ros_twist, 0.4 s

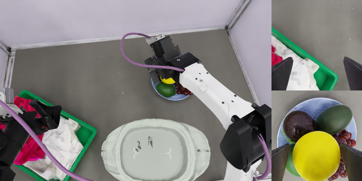R 485 -179 96, 56 -11 -82, 22 -94 27, 87. L 331 258 230, 87 -15 -46, -1 -96 29, 87. Camera 146 -3 757, 38 -5 -93, -13 -99 0

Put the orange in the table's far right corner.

right_twist: {linear: {x: -0.002, y: -0.001, z: 0.001}, angular: {x: 0.00, y: 0.00, z: 0.00}}
right_gripper: {position: 0.033}
left_twist: {linear: {x: 0.000, y: 0.000, z: 0.000}, angular: {x: 0.00, y: 0.00, z: 0.00}}
left_gripper: {position: 0.087}
